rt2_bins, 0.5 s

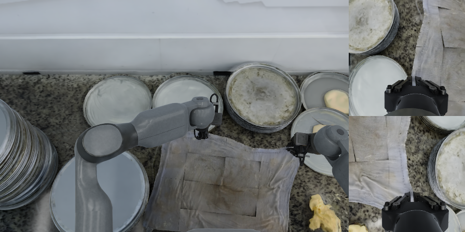R 503 -432 160, 27 7 -96, 96 -12 26, 10. L 560 -95 178, 18 -21 -96, -97 10 -20, 10. Camera 72 34 1268, 46 0 -89, 1 -100 0

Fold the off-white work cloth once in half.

0 132 128 86 123 91 127 242 132 128 85 123 84 127 244
